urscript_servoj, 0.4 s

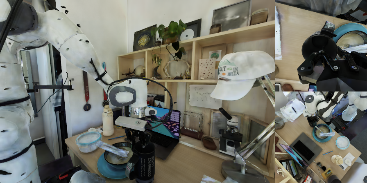R joints -6 -3 -17 -143 -1 141 -44, 426 -177 158, 0 0 -100, -36 93 0, 43. Camera 95 -559 500, 65 75 -12, 75 -66 -1
servoj([-0.1029, -0.0512, -0.2937, -2.5038, -0.0259, 2.4583, -0.7734])
rq_move(130)

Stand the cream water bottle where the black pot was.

servoj([-0.1032, -0.0595, -0.2916, -2.5064, -0.0266, 2.4519, -0.7692])
rq_move(129)
